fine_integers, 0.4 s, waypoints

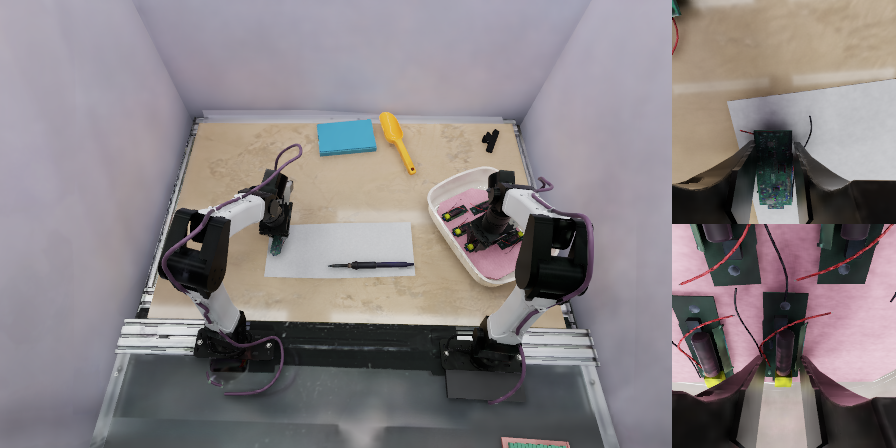R 301 -328 31, 8 -14 -99, -86 -50 1, 29. L 314 233 19, 32 -1 -95, -7 -100 -1, 29. Camera -163 24 977, 47 4 -88, 5 -100 -2
30073,-32793,3090,26413,-15202,2096,2889,31445,23313,1885,30958,-1105,5032,2864

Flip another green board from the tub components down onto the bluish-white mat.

28305,-32457,8503,26239,-15137,1022,1018,32392,23051,2354,30864,-958,5271,4504
